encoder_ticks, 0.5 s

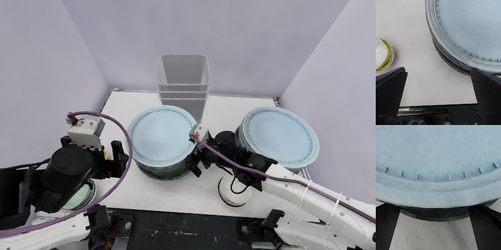R joints 45 72 45 -4 -14 -6, 234 -18 168, 42 76 -50, 87 -49 -2, 85. L joints -57 44 69 -71 -43 -35, 168 228 298, 85 -6 -53, -8 -100 0, 84. Camera -12 0 711, 58 1 -81, 3 -100 1
2561,2863,2557,1999,1891,1977,85,1395,2552,2833,1245,1564,1644,84

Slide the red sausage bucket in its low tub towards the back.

2599,2957,2615,2154,1913,1995,85,1395,2552,2833,1245,1564,1644,85
